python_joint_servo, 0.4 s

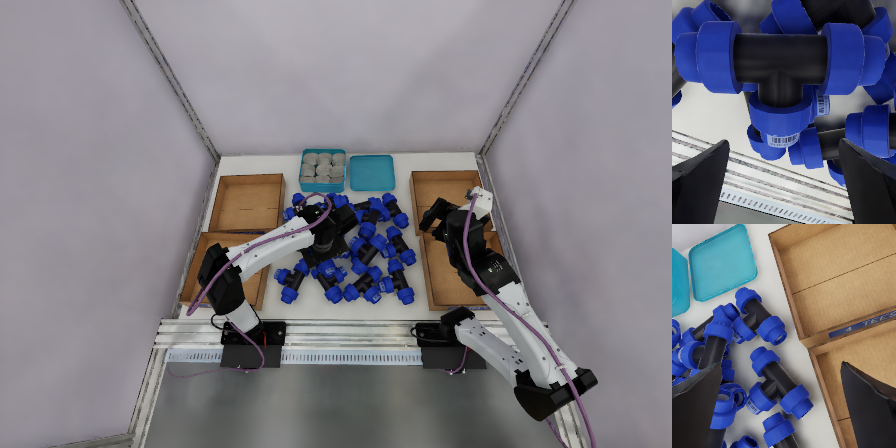R joints 25 45 54 -37 30 33, 258 -254 269, 91 -11 -40, -24 -93 -29, 86. L joints -52 96 81 -73 -16 -79, 199 72 137, 25 13 -96, 46 -89 0, 77. Camera -159 -4 981, 49 5 -87, 1 -100 -5
right.servo_j([0.440, 0.787, 0.936, -0.643, 0.521, 0.578])
right.gripper.move(0.086)
left.servo_j([-0.899, 1.668, 1.422, -1.279, -0.281, -1.371])
left.gripper.move(0.077)

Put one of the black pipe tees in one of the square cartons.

right.servo_j([0.493, 0.923, 1.005, -0.670, 0.484, 0.463])
left.servo_j([-0.821, 1.679, 1.371, -1.212, -0.105, -1.277])
left.gripper.move(0.076)
